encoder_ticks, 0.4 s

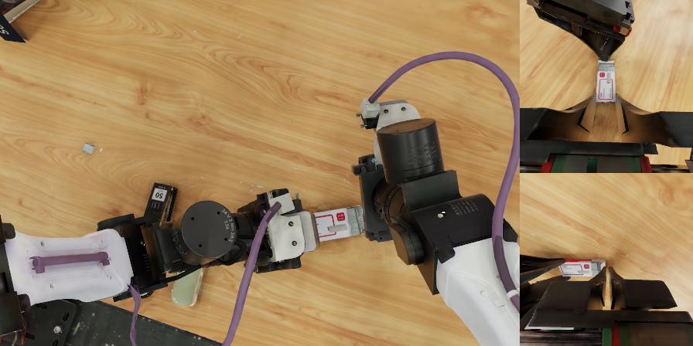R joints 33 97 57 -29 -2 6, 273 -120 26, 27 20 -94, 47 -88 -6, 4. L joints -55 104 28 53 6 3, 221 -40 25, 44 -81 -39, -88 -48 0, 39. Camera 155 -3 759, 16 6 -99, 32 -95 0
2424,3155,2700,1716,2025,2118,4,1422,3226,2365,2656,2116,2080,39

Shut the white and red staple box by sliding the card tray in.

2435,3154,2682,1735,2061,2114,4,1422,3227,2362,2649,2117,2081,35
